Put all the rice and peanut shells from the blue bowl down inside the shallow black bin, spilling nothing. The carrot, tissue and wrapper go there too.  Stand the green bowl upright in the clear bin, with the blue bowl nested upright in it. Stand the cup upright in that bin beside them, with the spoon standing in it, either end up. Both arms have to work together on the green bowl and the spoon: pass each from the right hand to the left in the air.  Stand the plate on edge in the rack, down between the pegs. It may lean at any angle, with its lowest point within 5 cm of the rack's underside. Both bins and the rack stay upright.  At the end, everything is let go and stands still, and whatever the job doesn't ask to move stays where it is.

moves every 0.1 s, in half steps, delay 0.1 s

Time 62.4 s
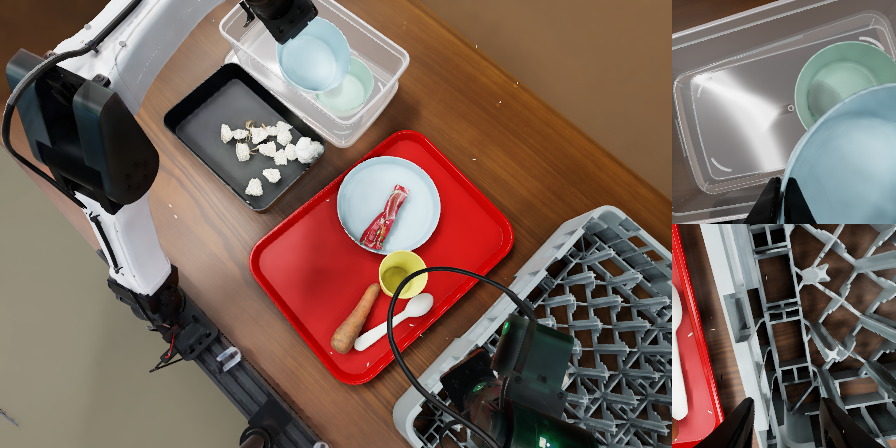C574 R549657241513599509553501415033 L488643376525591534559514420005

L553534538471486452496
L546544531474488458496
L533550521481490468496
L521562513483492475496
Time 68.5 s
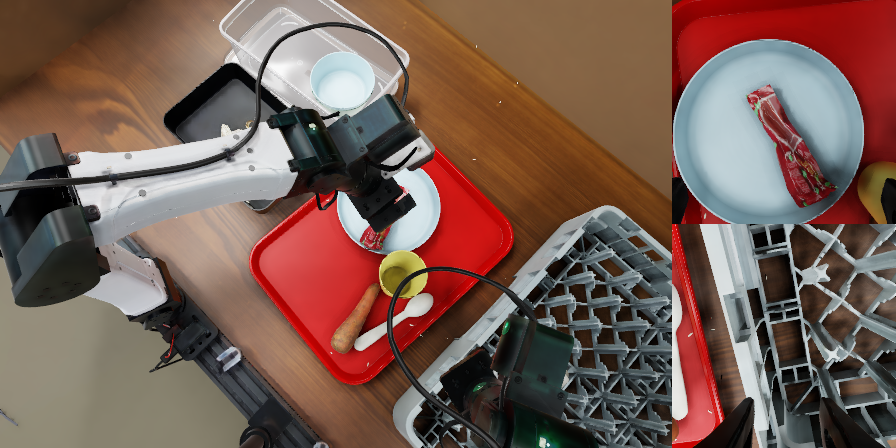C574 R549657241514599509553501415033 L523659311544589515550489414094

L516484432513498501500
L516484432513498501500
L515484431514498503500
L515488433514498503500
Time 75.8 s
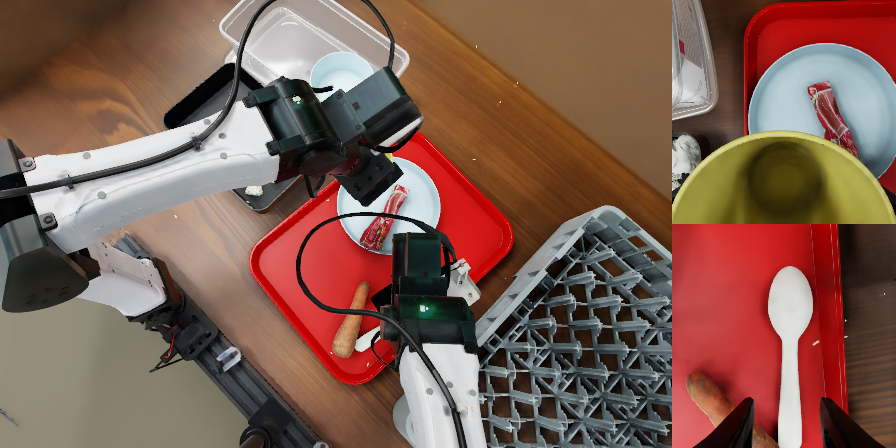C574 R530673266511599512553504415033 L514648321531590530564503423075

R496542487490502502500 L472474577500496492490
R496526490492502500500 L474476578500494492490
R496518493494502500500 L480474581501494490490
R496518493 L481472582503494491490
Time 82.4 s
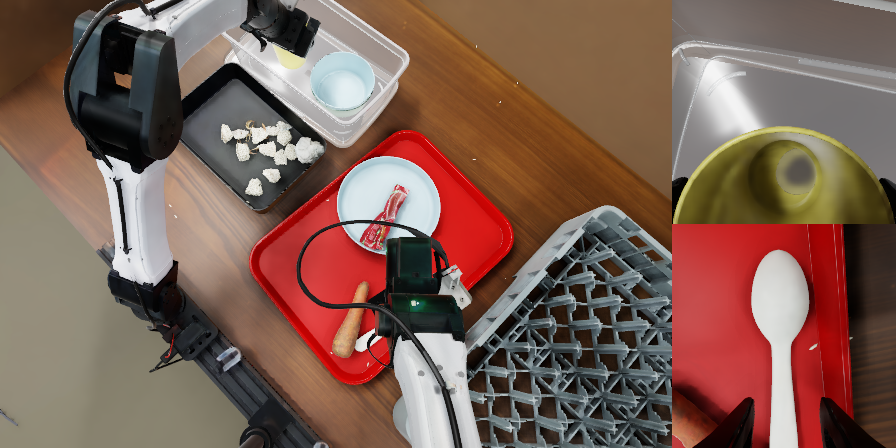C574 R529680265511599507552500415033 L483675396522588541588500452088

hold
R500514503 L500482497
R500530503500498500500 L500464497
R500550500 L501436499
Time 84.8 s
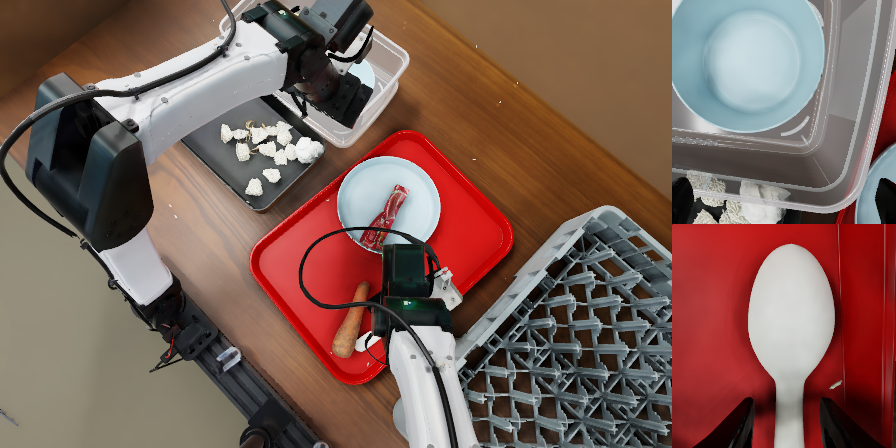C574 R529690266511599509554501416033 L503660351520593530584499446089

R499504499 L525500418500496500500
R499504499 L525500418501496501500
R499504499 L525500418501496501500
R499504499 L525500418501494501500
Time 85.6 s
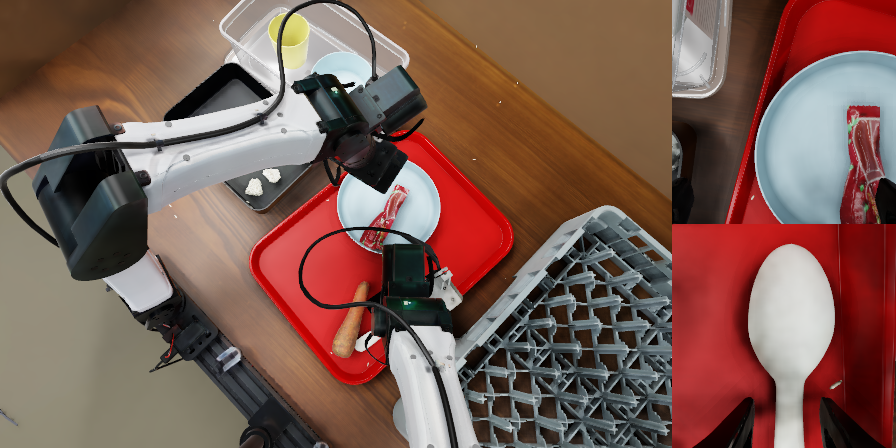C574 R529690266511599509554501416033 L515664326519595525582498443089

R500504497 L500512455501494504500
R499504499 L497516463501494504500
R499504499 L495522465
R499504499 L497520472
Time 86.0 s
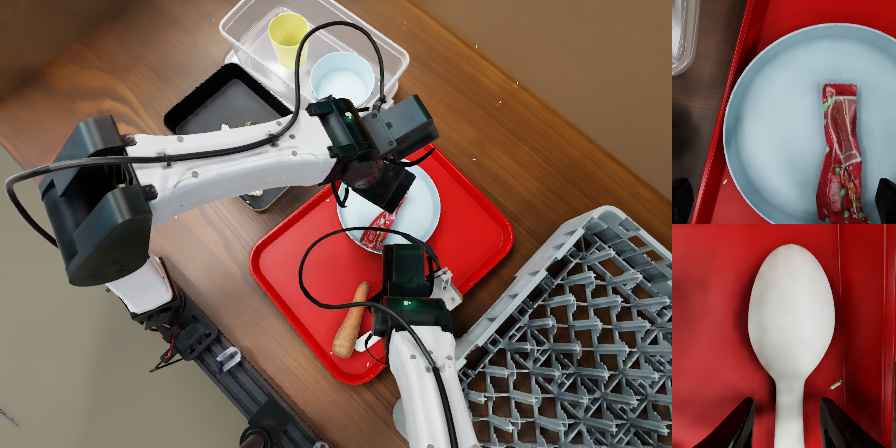C574 R529690266511599509554501416033 L517666320519595525583498444089

R500504497 L494520475501498504500
R500504497 L493518479
R499504499 L491520483
R499504499 L491524486
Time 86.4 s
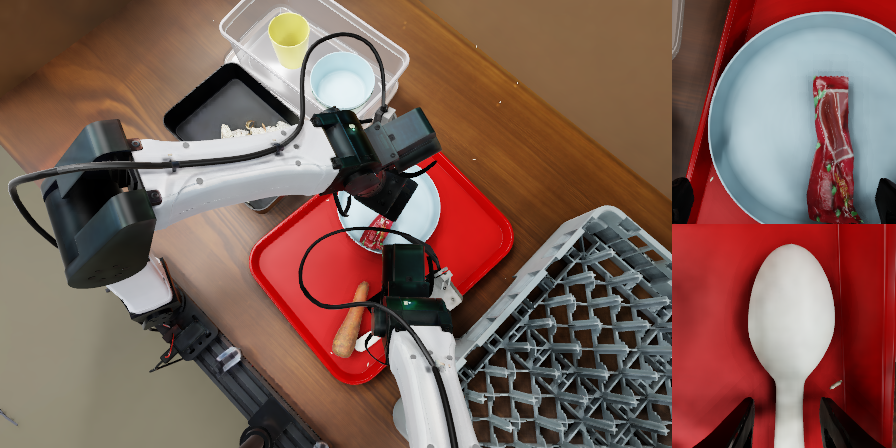C574 R529690266511599509554501416033 L518668318519595525583497445089

R499504499 L490528487500500506500
R500504497 L487530487500500508500
R500504497 L489526486500500508500
R500504497 L489522486500500508500
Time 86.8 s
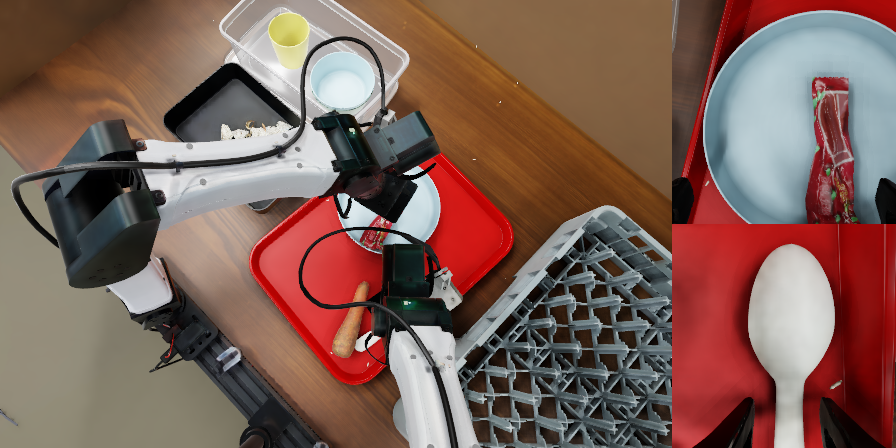C574 R529690266511599509554501416033 L518669318520595525583497445089

R499504499 L489518486500500506500
R499504499 L490516487500500506500
R500504497 L489516486500500506500
R500504497 L490514487500500506500
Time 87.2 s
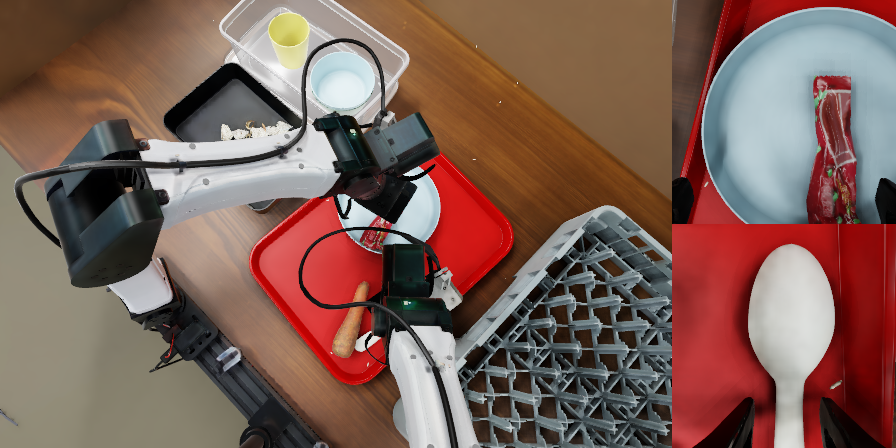C574 R529690266511599509554501416033 L518670317519595524583497445089

R500504497 L491512489
R499504499 L494506494
R499504499 L496504499
R499504499
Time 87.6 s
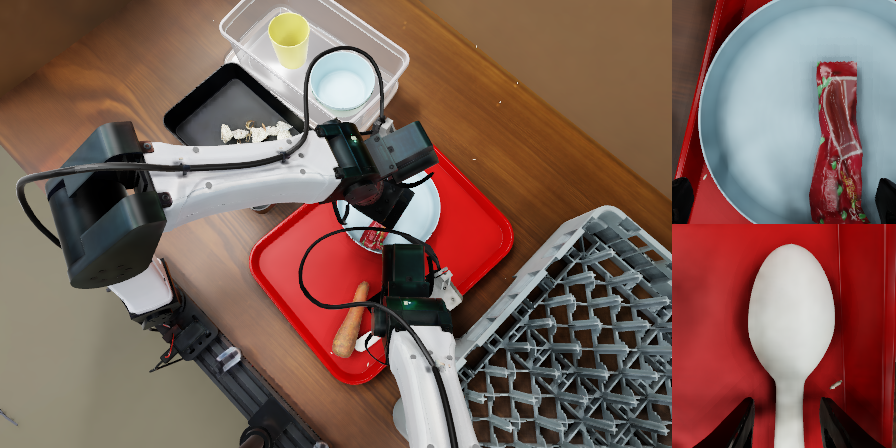C574 R529690266511599509554501416033 L517672316517595524583499444089

R500504497
R500504497
R500504497
R499504499497500500479 L500498500500500500460
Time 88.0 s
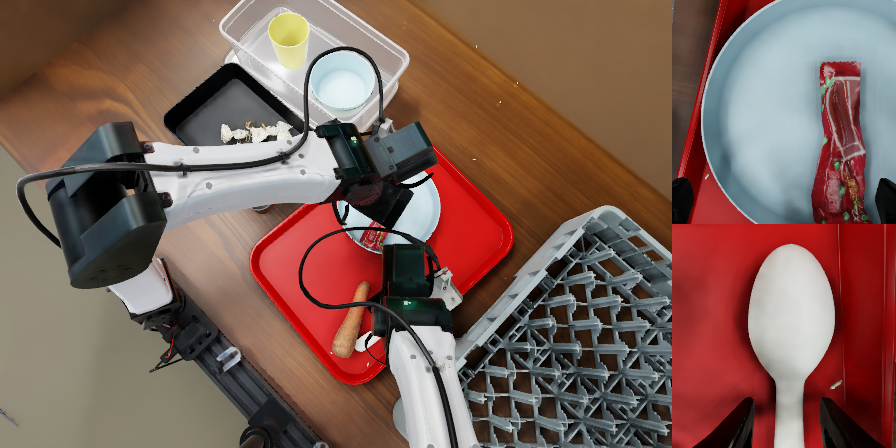C574 R529690266511599509554501416033 L517672316517595525583499445089

R499504499497500500479 L500498500500500500460
R500504494497500500490 L500498500500500500479
R503504494
R501504493
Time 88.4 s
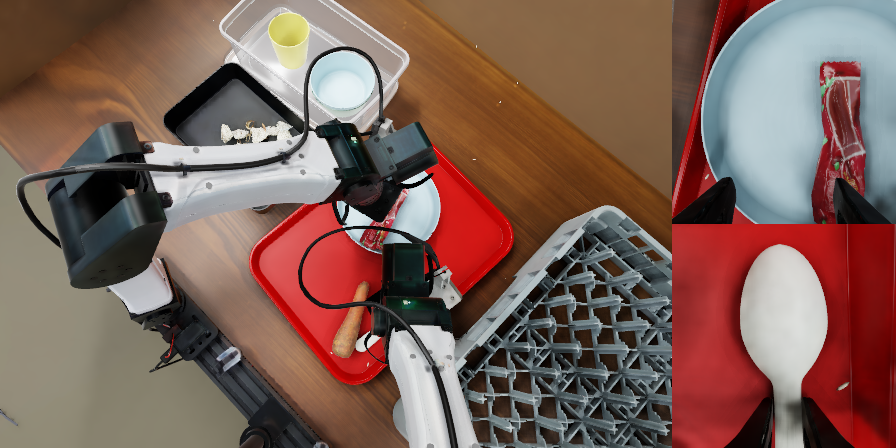C574 R529690267511599509554502416016 L517672316517595525583499445049

R501504493
R501504493496500499507
R501488493
R501470493
R506448494 L518508493
R510424504 L534516486501496501500
R517406514514500500500 L548532480503494500500
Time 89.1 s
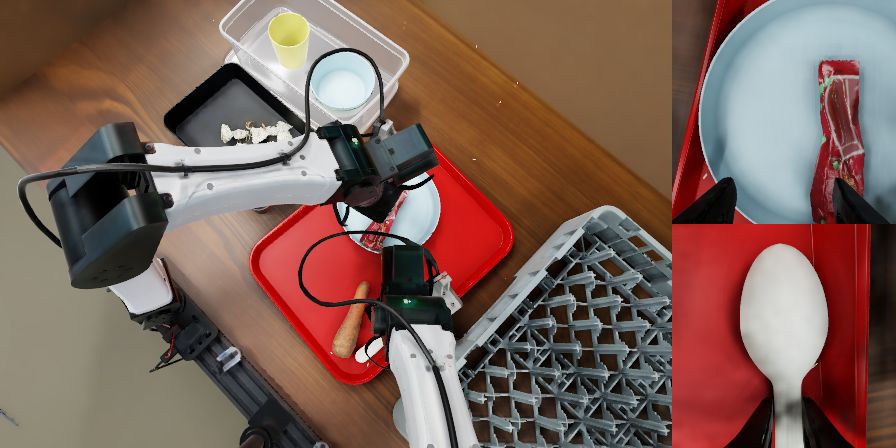C574 R529690261511599501555495416016 L517673315516596524583500445048

R524398518520502500500 L556534485503492497500
R524410521521502498500 L548522494503492494500
R521422521520500500500 L534520502503492494500
R520430514517500500500 L527520507503494494500
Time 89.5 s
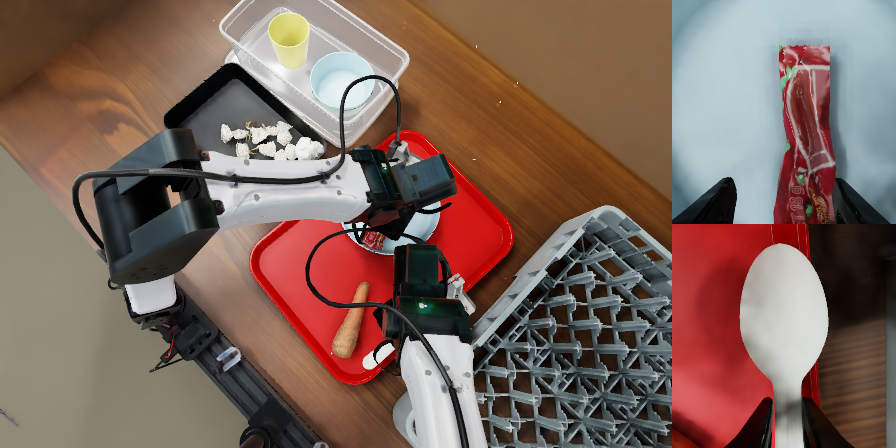C574 R532682260511599500554495416016 L523680311514596525584502446048

R520430514517500500500 L521522507503496494500
R517432517520500500500 L516524504
R514436520520500500500 L510522501
R512442520517500500500 L501524499
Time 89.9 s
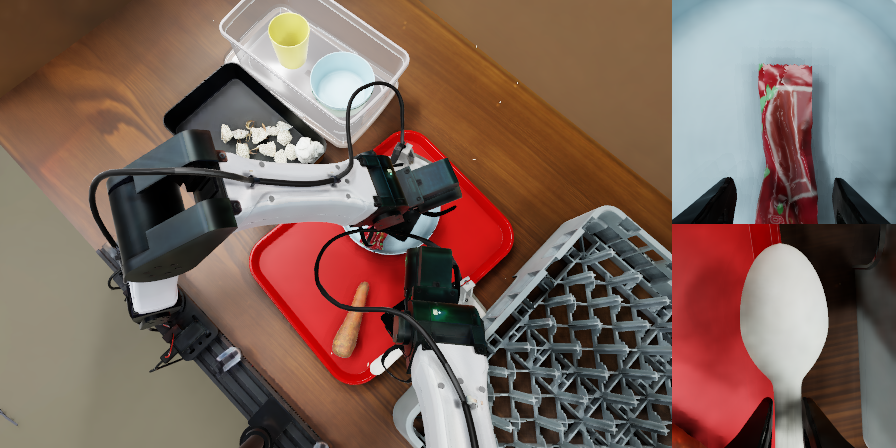C574 R534678258511599500555494416016 L527683312517595526585500447048

R510444518517500500500 L497526500
R510442518518502498500 L494526500
R511440517518502498500 L494528500
R511440517518502498500 L494528500
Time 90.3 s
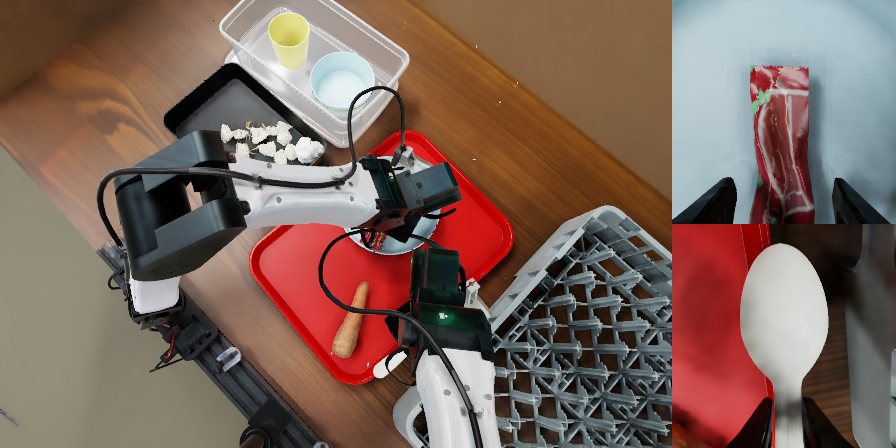C574 R535677257511599500555494417016 L527685312517595526585499448048

R510446521517502500500 L494522500
R509450523517502500500 L494516500
R507452524518502498500 L497510500
R504454521517502500500 L497510500
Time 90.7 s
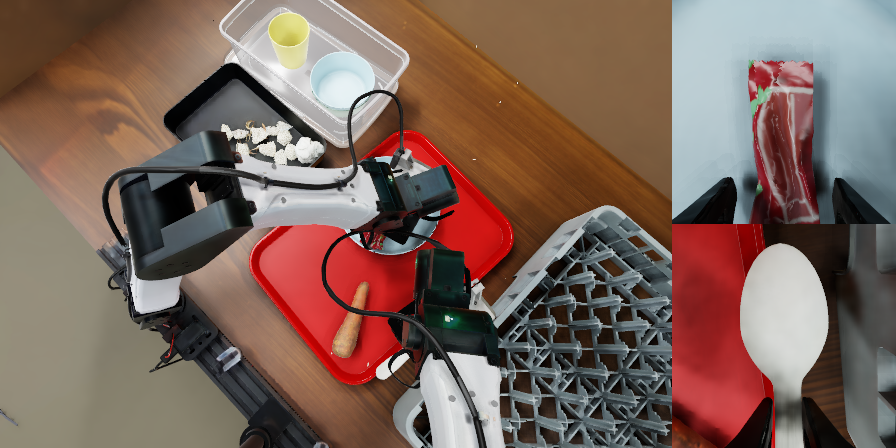C574 R536675257511599500555494417016 L527687312516595526585500448048

R504456521517502500500 L497508500
R504462518514500500500 L497506500
R502478510508500500500
R499492504
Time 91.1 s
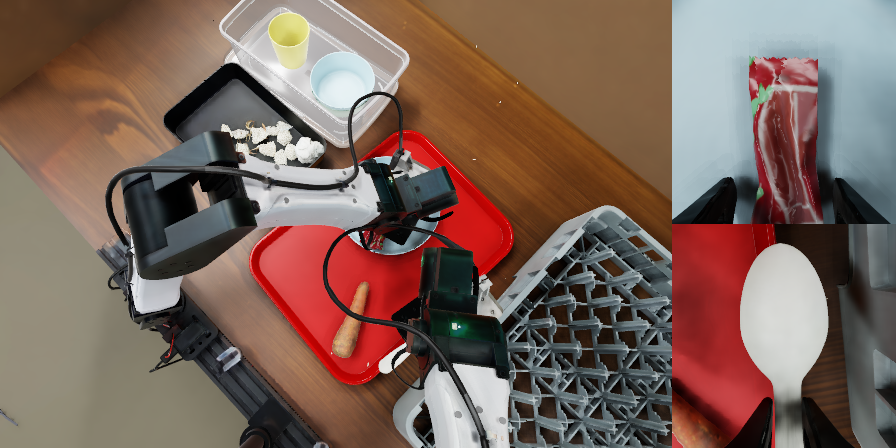C574 R537670259512599507554500416016 L526689311516595526585500448048

hold
hold
hold
hold
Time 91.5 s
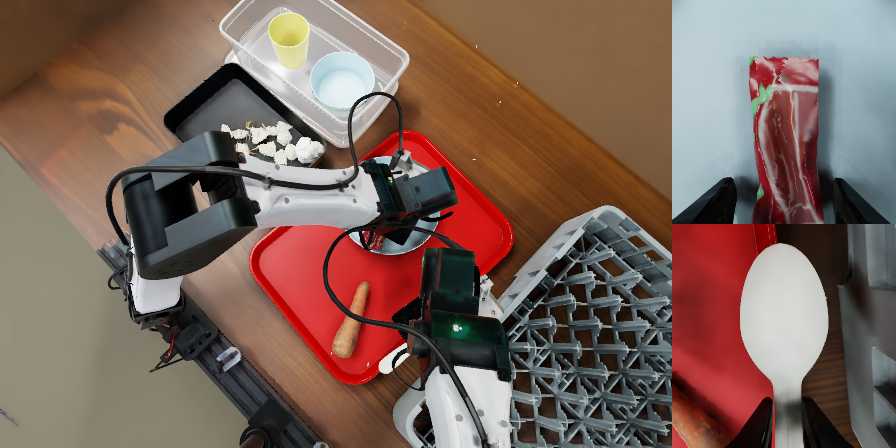C574 R536669259511599507555500416016 L526689311516595526585500448048

L500500500500500500495
L500500500500500500495
L500500500500500500494
L500500500500500500494
L500500500500500500494
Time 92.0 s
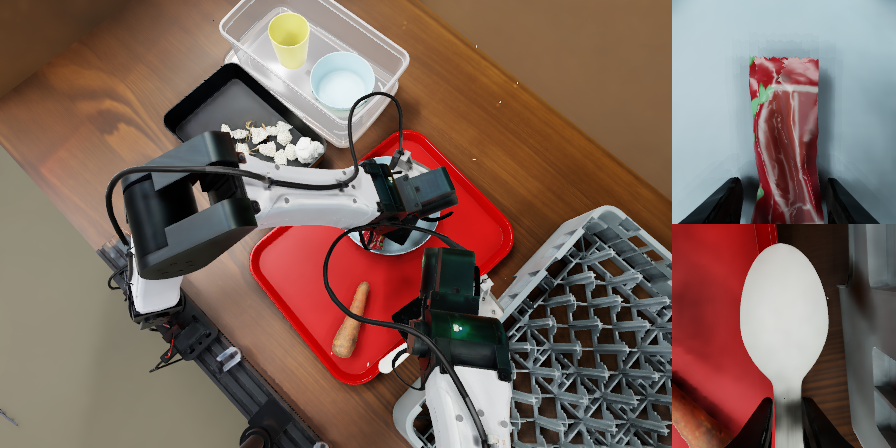C574 R536669259511599507555500416016 L526689311516595526585500448042

L500500500500500500494
L500500500500500500494
L500500500500500500494
L500500500500500500494
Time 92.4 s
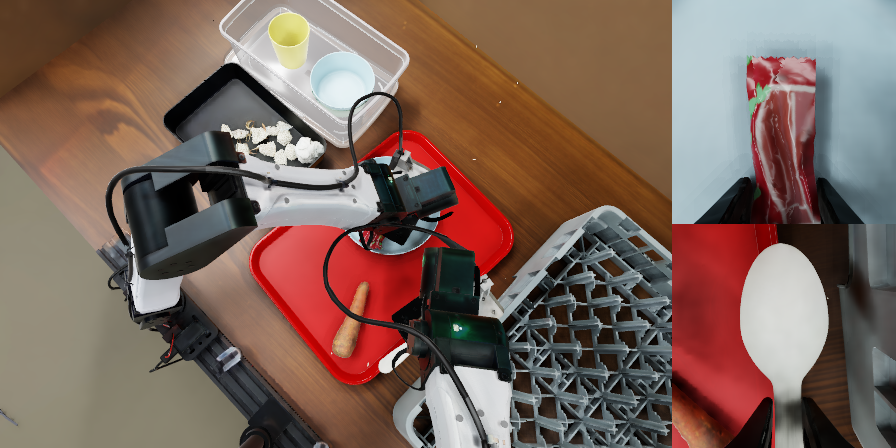C574 R536669259511599507555500416016 L526689311516595526585500448032

L500500500500500500494
L500500500500500500494
L500500500500500500495
L500500500500500500507
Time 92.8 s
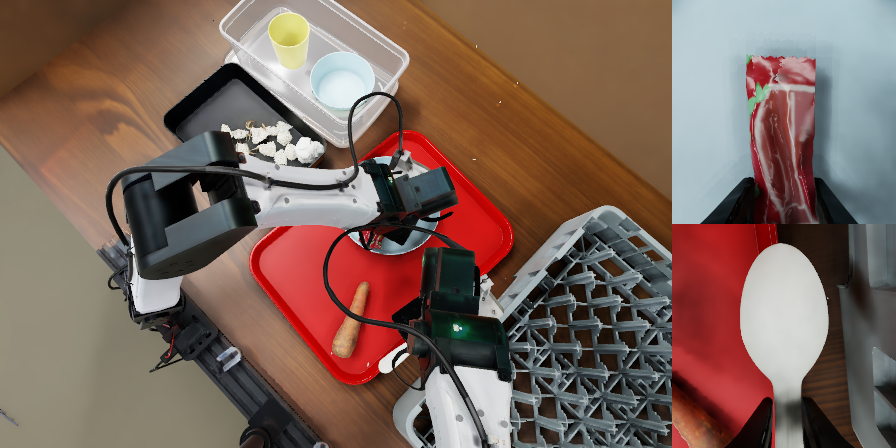C574 R536669259511599507555500416016 L526689311516595526585500448029

L502486513
L503472523
L506444528
L513416535
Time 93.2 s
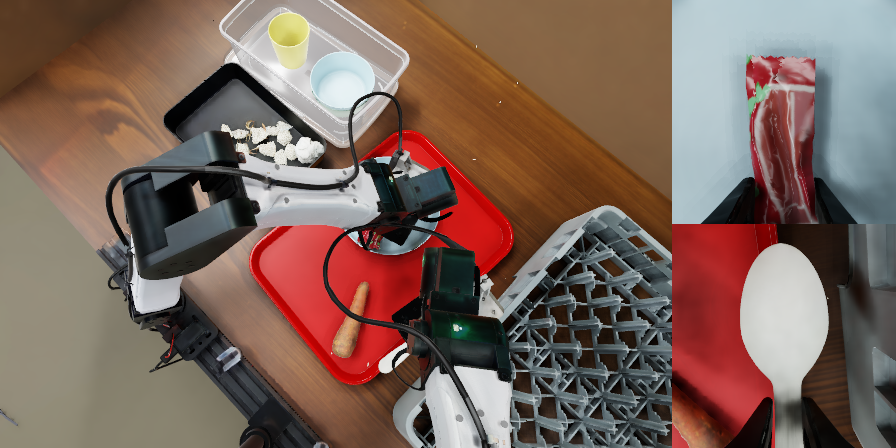C574 R536669259511599507555500416016 L525688311513596525585502448029

L520394537503500491500
L524380532504502487500
L526398525504502484500
L524420521505502483500
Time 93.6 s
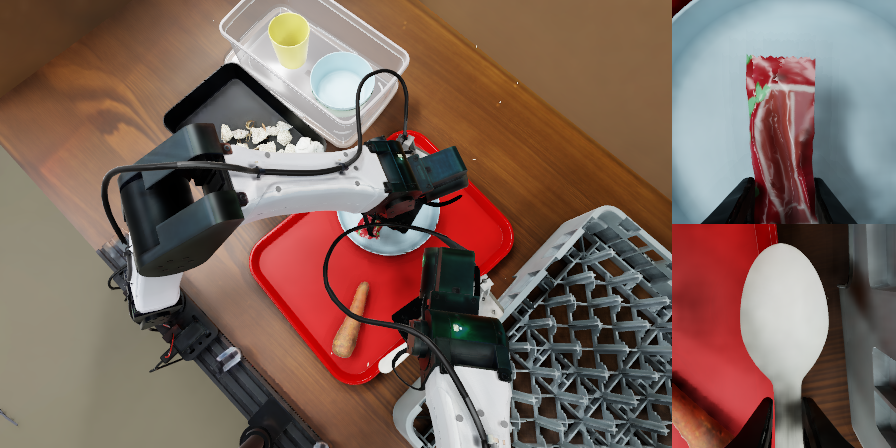C574 R536669259511599507555500416016 L525679314509597524585505448029

L516444518504502487500
L510454515503502489500
L511454514503502489500
L511454514503500489500
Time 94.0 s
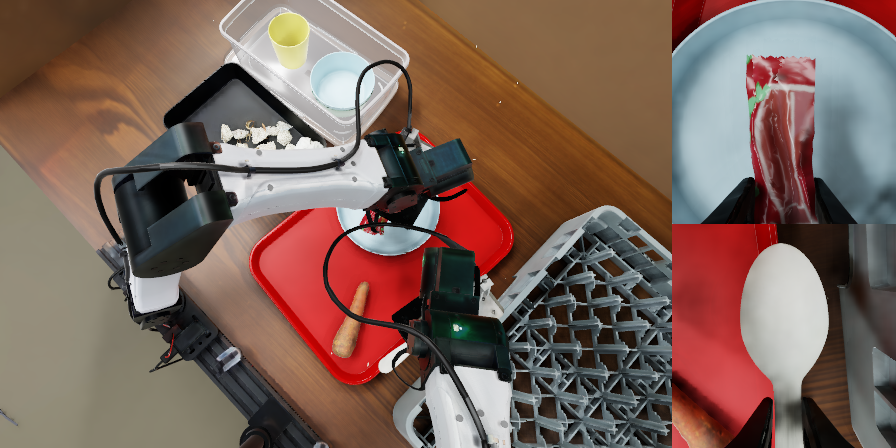C574 R536669259511599507555500416016 L526677315511596525585504448029

L513458513503500489500
L510470507501500490500
L504488501
hold
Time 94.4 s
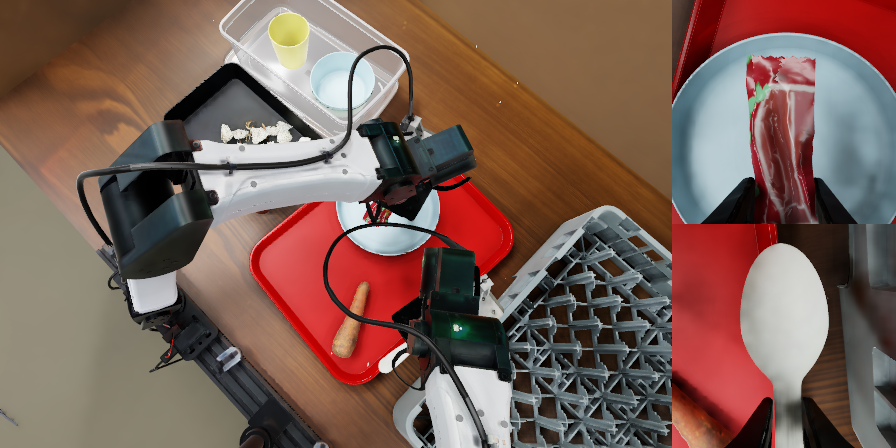C574 R536669259511599507555500416016 L527671317515595527585501448029

L500504497
L501502499
hold
hold
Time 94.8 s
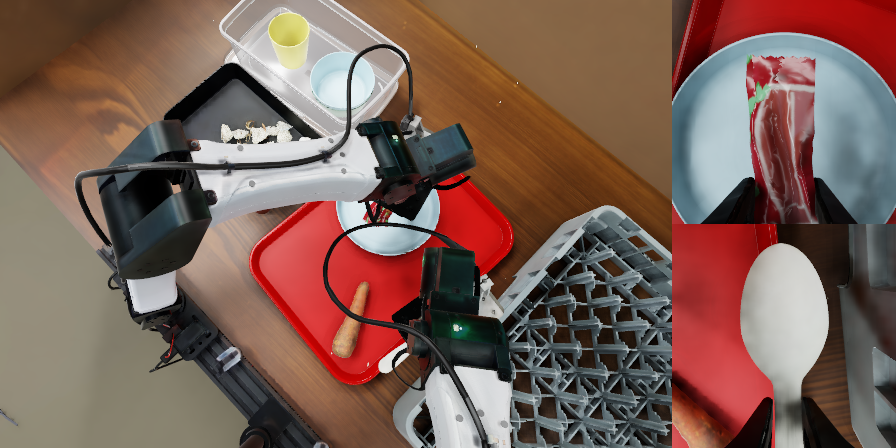C574 R536669259511599507555500416016 L527671317516595526585500448029

R494498511499510507500 L500482500500502503500
R488496524499518513500 L500462500
R476500541497528520500 L497440506501504499500
R469510546493536527500 L490430510503506497500
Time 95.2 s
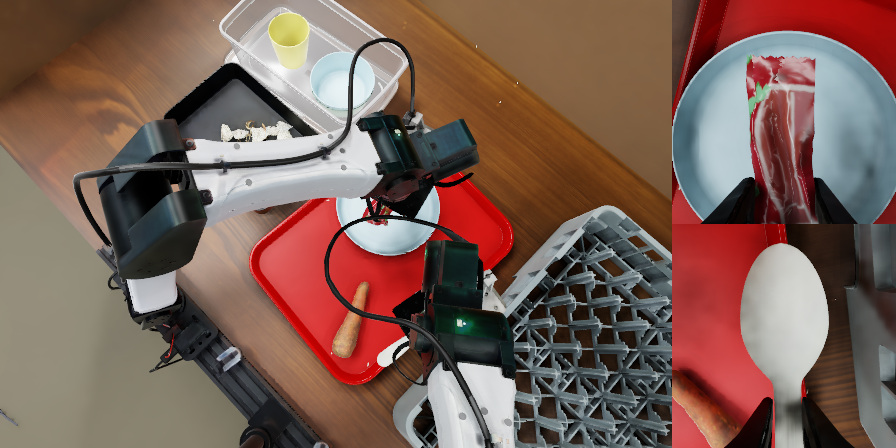C574 R536667262509599508551503414016 L527667316514596526585501447029

R465512547492542531500 L468436522503508497500
R462510550492544531500 L455446532503510497500
R459508550492544531500 L438470537501510501500
R459510550492546534500 L427492535500510506500
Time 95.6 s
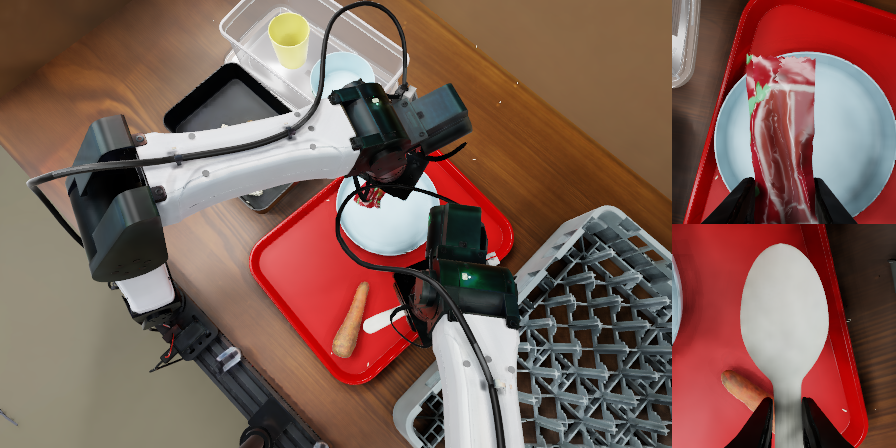C574 R532665271497600506534507406016 L522656321518595527584499446029

R461510548492546534500 L420514530499512510500
R459510550489546534500 L421522529497512509500
R459510550489546534500 L424520529499514507500
R460512553489546534500 L425518528499514507500
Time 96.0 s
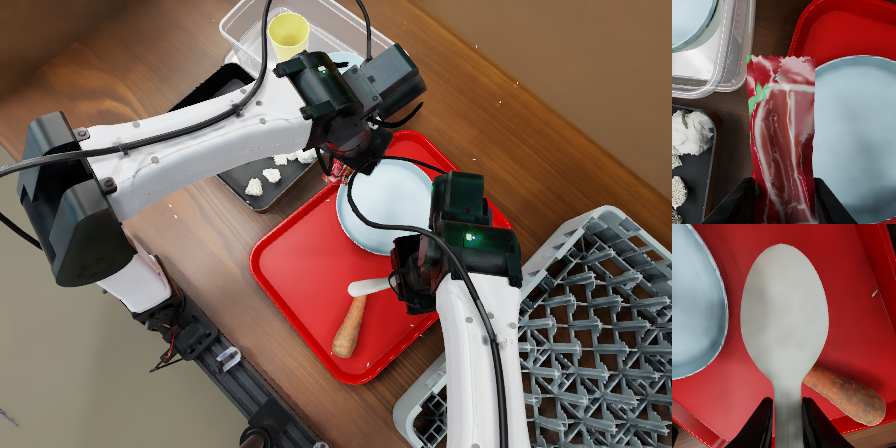C574 R527664280484599507512509401016 L510654329518595527583501444029

R458512548489546534500 L425518528497514506500
R458512548488546535500 L425520528497514506500
R464514537488538530500 L425520528497514506500
R471514527489530526500 L427520526497514506500
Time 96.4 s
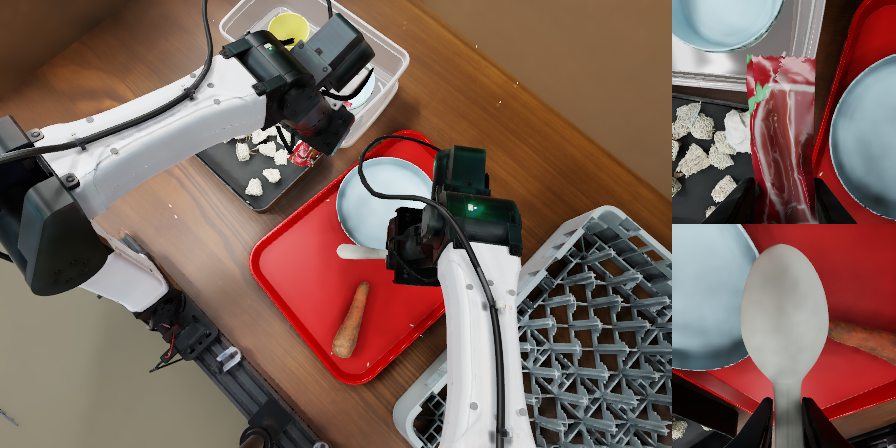C574 R522663289472595510489508401016 L497654336517594528581502442029

R479516513489520517500 L430520526497516506500
R486518506490512513500 L431520525496516504500
R490522502492506509500 L431522525496516504500
R493524499492504506500 L431522525497516503500
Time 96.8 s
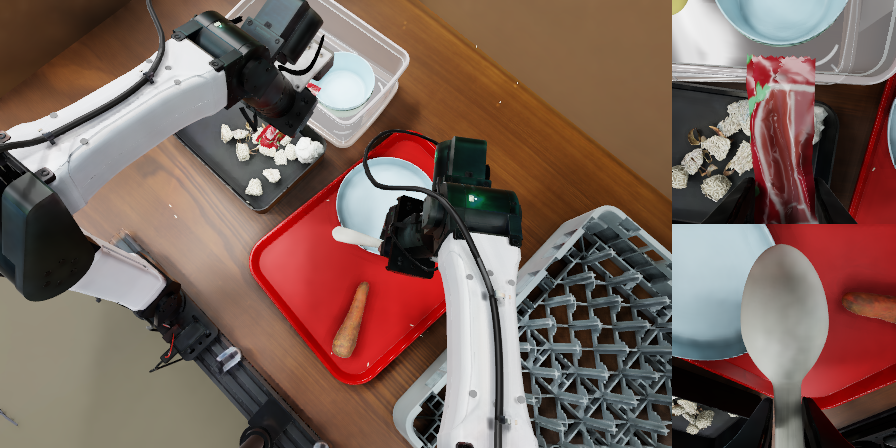C574 R520662292467593512480505402016 L485654344517594528580504440029

R494524497492502506500 L431522525497516503500
R494524497492502506500 L432520523496516504500
R494520497493502504500 L435520523496516504500
R496510499 L437520525496516501500
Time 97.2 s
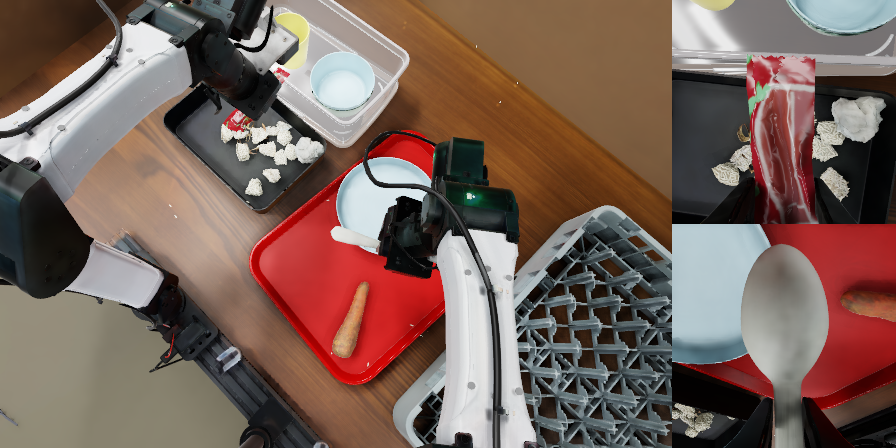C574 R519664292465593510479503402016 L472655351517594529578505438029

R499504499 L438528526496516501500
L439534527493516501500
L449554526493516501500
L456572524493516501500
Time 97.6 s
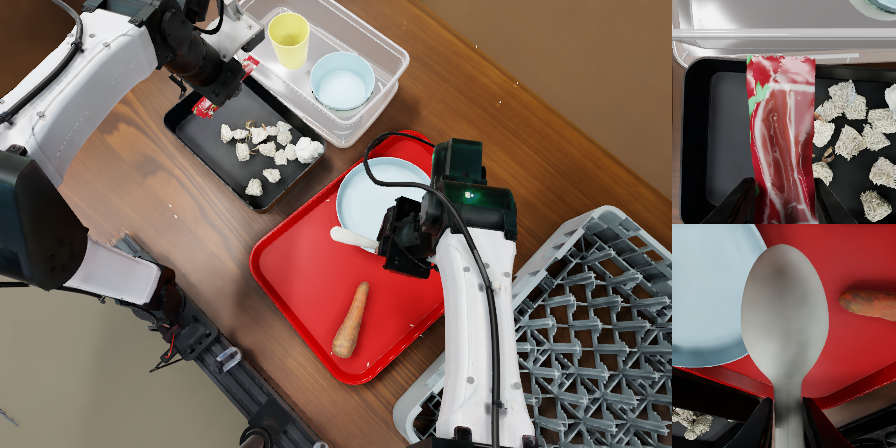C574 R519665291464593509478501402016 L460655357517594530576507436028

L470590513492514500500
L480610495487512502500
L493620485484510502500
L500614477483508500500
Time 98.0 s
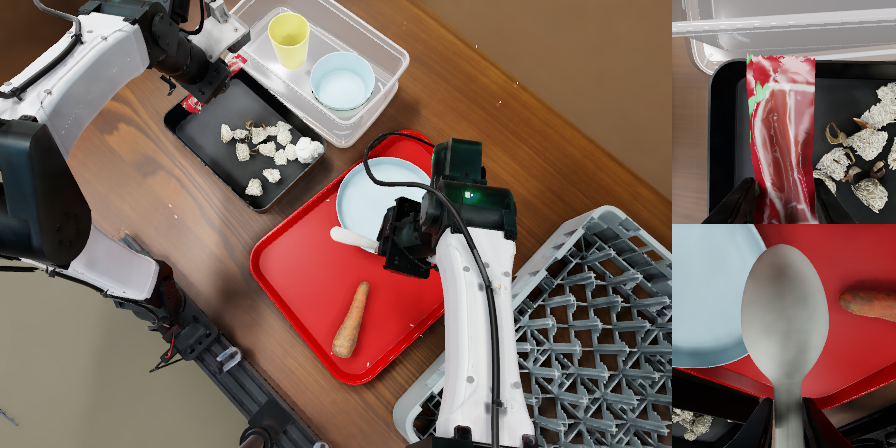C574 R519665291464593509478501402016 L454664363518593532573509433028

L501592476483504500500
L501582476486504500500
L503574477487502499500
L501574473486502500500
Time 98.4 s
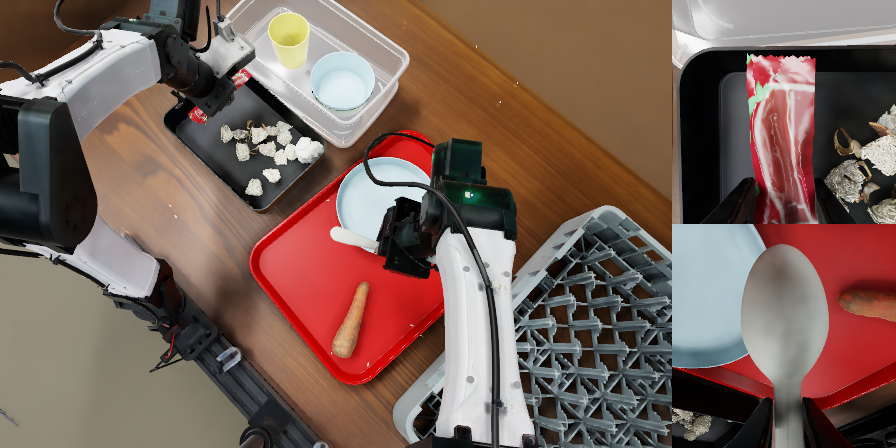C574 R519665291464593509478501402016 L454674363518593531572509431028

L500570472484502499500
L500564475486502500500
L500558475486500500500
L501556473486500500500
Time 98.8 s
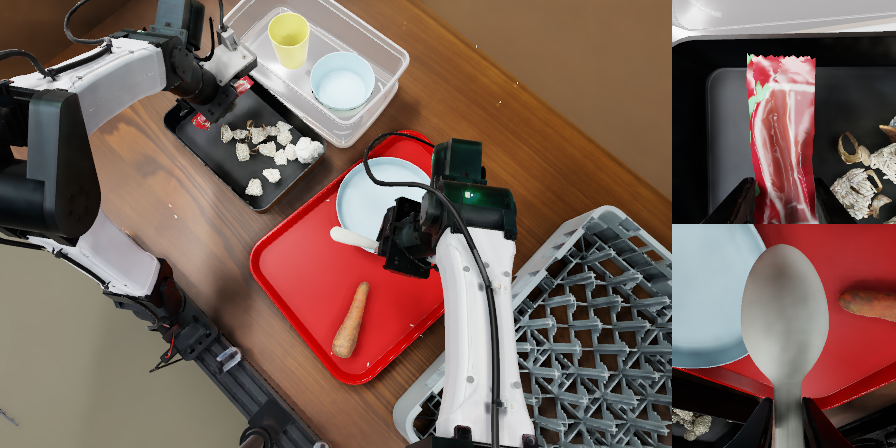C574 R519665291464593509478501402016 L454679363518593531572509431028

L501556473487500499500
L501558473487500499500
L501556473486500500500
L501550473486500500500
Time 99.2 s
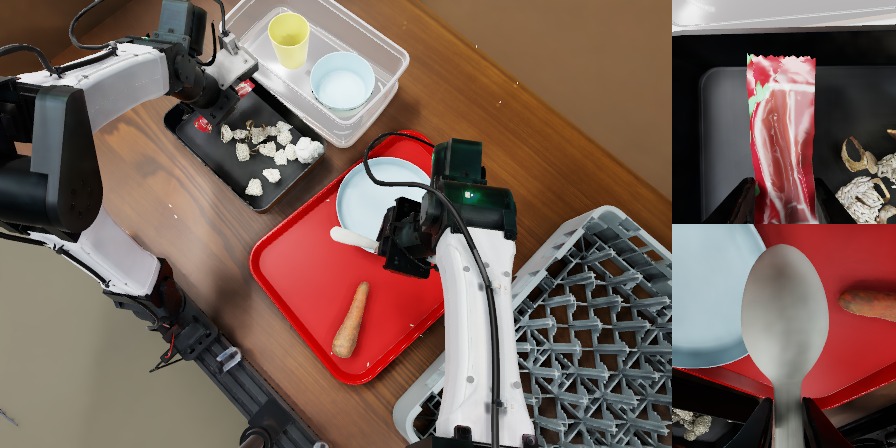C574 R519665291464593509478501402016 L454682363518593531572509431028

L501544473486500500500
L501540473486500500500
L501540473486500500500
L501540473487500499500
L501540473487500499500
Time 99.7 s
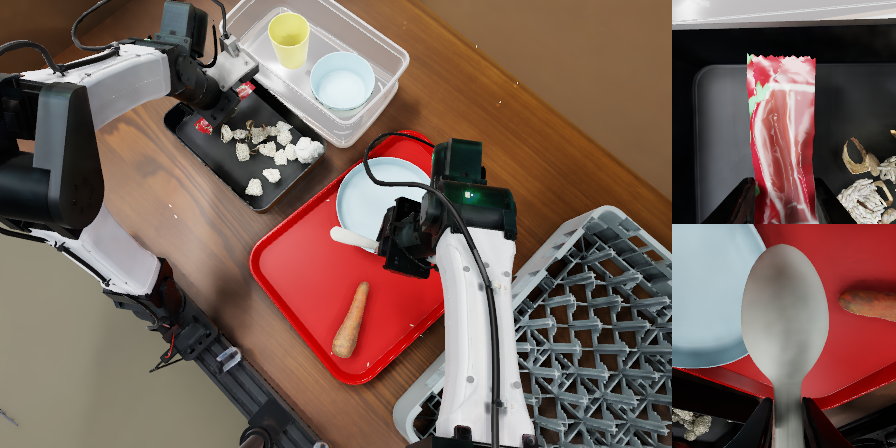C574 R519665291464593509478501402016 L454683363518594530572509431028

L501532479489500500500
L503516489493500499500
L503506494
L501502496
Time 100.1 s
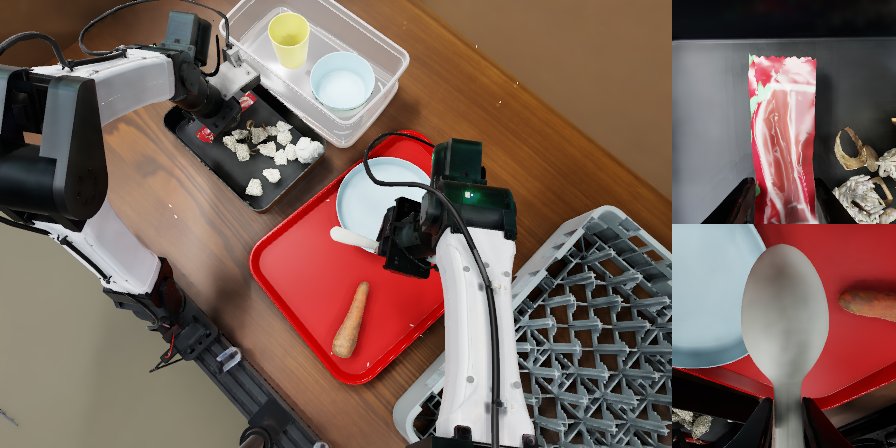C574 R519665291464593509478501402016 L453687360518595526572506430028

L501502496
hold
hold
hold
L500500500500500500518
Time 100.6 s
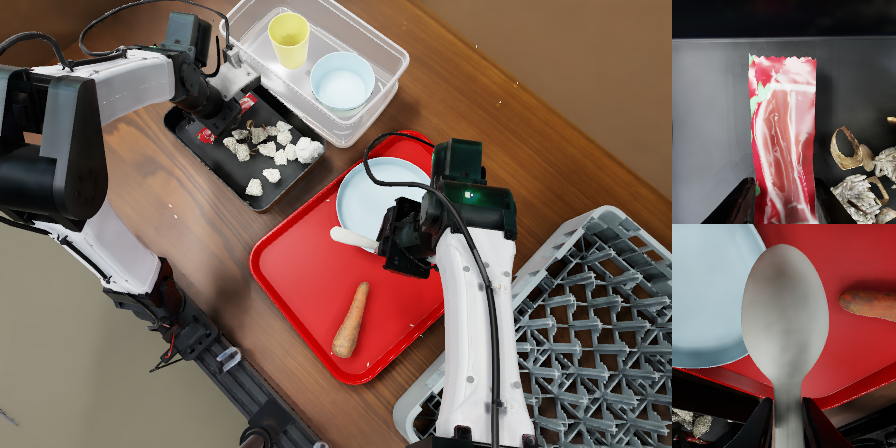C574 R519665291464593509478501402016 L454687360518595525571505430028

L500500500500500500518
L500500500500500500510
hold
hold
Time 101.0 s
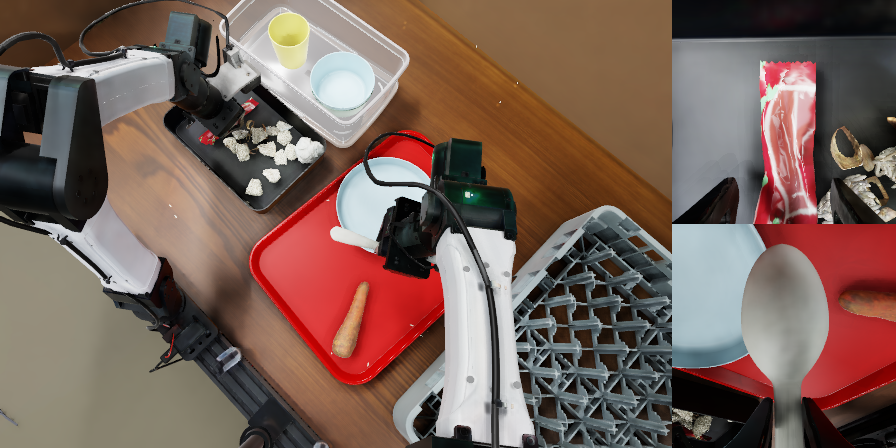C574 R519665291464593509478501402016 L454687360518595525571505430046

hold
L500482500
L500462500
L504434501503498497500
L510404513510496493500
L523388514514492483500
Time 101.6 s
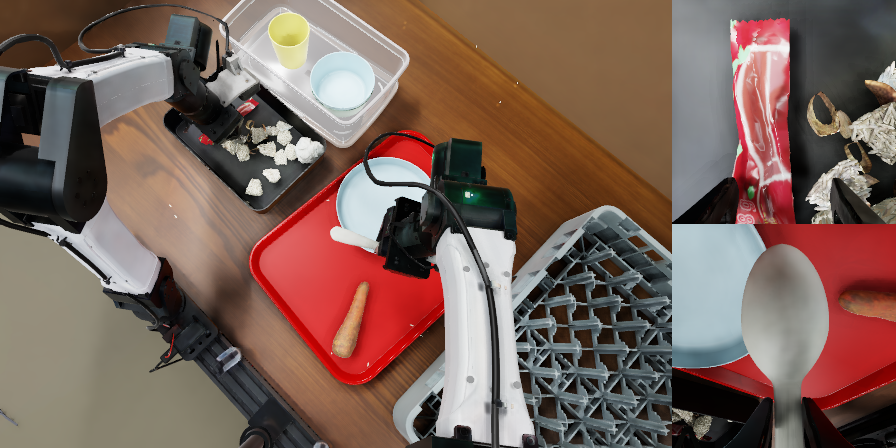C574 R519665291464593509478501402016 L453686355517597517572499430046

L534388505512488476500
L542404485507482467500
L549416475505480463500
L555424464501478459500
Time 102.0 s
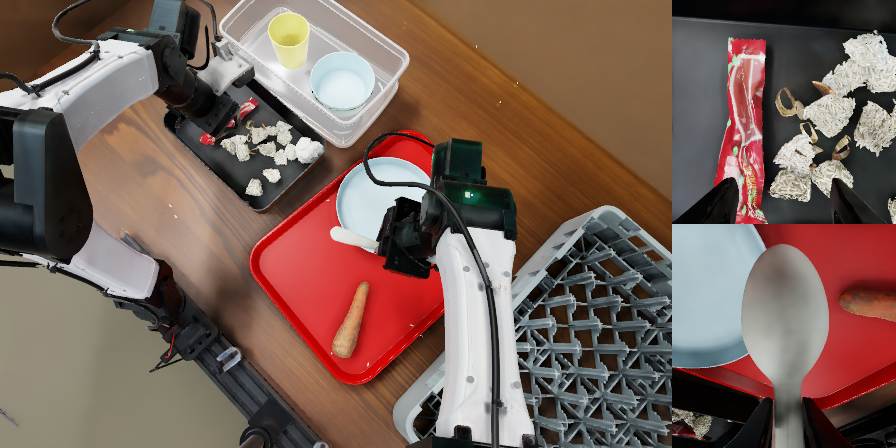C574 R519665291464593509478501402016 L456674352526595519576492436046

L556438446494476458500
L559448437491476455500
L560448436490476453500
L560446439490476453500
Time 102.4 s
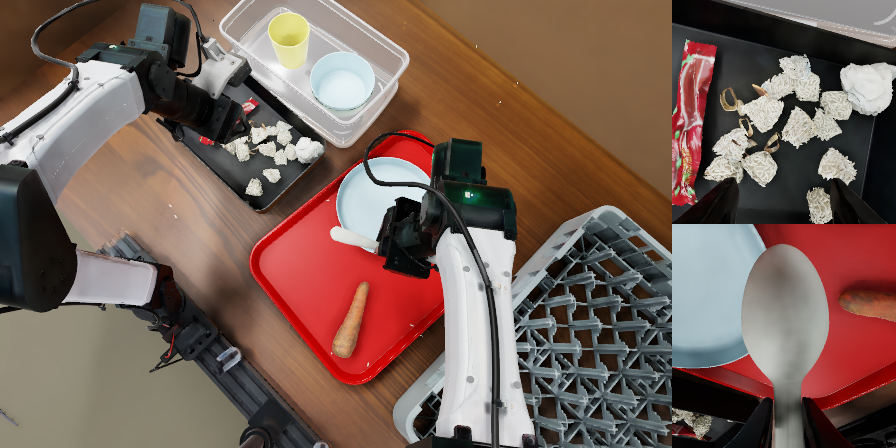C574 R519665291464593509478501402016 L463666343542589520581474447046

L560444441490478453500
L562446440490478453500
L560446439490476453500
L557448436487476453500
